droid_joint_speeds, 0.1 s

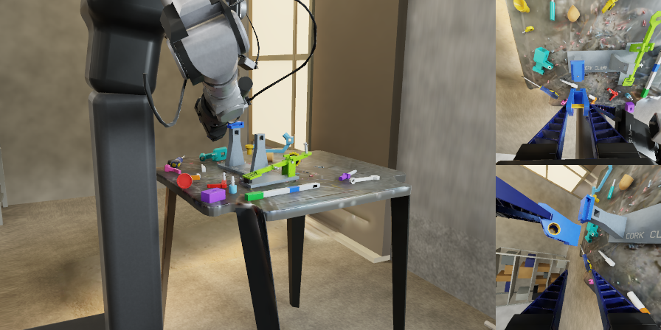R joints -17 -47 64 -113 -92 13 -92, 190 70 145, 21 91 -36, 30 -40 -86, 45. L joints -60 53 -54 -125 74 98 -3, 264 125 212, 0 -1 -100, 20 -98 0, 36. Camera -218 -1180 325, 39 90 -22, 92 -40 0

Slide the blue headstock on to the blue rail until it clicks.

[0.00, 0.00, 0.00, 0.00, 0.00, 0.00, 0.00, 0.57, -0.01, 0.00, 0.00, 0.10, -0.01, -0.02, 0.08, 1.00]
